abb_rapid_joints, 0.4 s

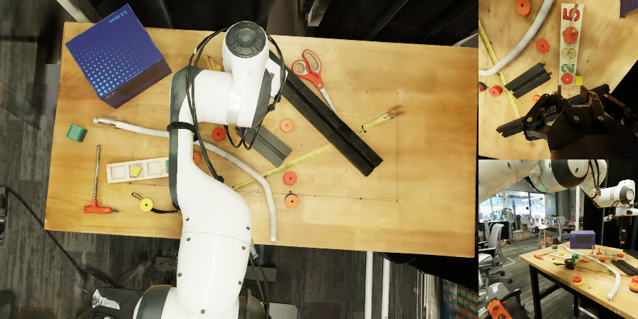R joints -4 57 3 -52 -4 109 63, 789 -36 87, 0 0 -100, 90 43 0, 47. Camera 547 -51 1023, 6 1 -100, 12 -99 0
MoveAbsJ [-4.2,57.3,3.4,-51.7,-3.7,109.2,63.0], vmax, fine, tool0;
g_MoveTo 47.1;

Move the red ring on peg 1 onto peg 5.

MoveAbsJ [-4.0,58.7,3.4,-54.4,-3.8,113.2,63.4], vmax, fine, tool0;
g_MoveTo 47.5;
